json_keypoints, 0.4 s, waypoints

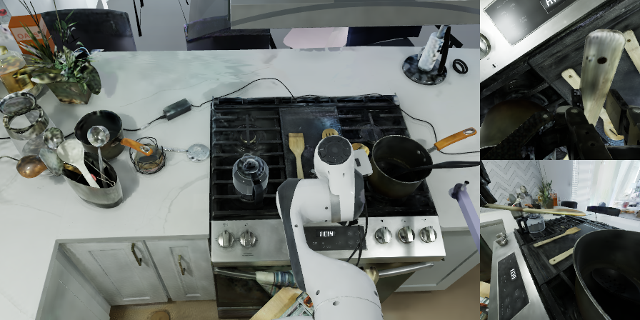R 180 -396 236, 8 -35 -93, 97 24 -1, 23. Camera -94 198 1206, 44 -39 -81, -66 -75 0
{"arm": {"points": [170.6, -353.4, 347.6, 159.4, -401.1, 235.9, 201.5, -390.6, 235.6]}}

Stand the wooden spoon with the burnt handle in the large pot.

{"arm": {"points": [121.9, -454.2, 361.9, 110.6, -488.6, 247.1, 130.5, -485.2, 245.8]}}
